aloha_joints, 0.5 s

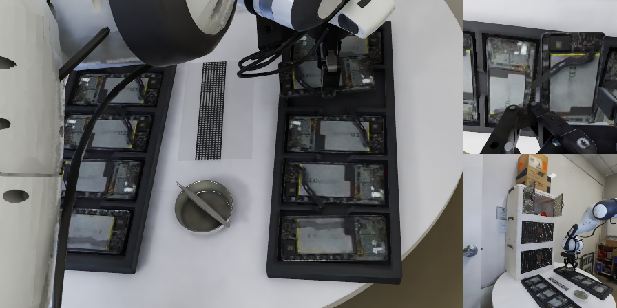R joints -5 59 -15 -87 24 143 54, 660 -213 64, 0 1 -100, 100 9 0, 71. Camera 0 -207 864, 53 14 -83, 8 -99 -12
[-0.086, 1.023, -0.261, -1.510, 0.411, 2.491, 0.935, 0.80]

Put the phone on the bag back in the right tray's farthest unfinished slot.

[-0.090, 1.099, -0.285, -1.424, 0.425, 2.473, 1.039, 0.54]
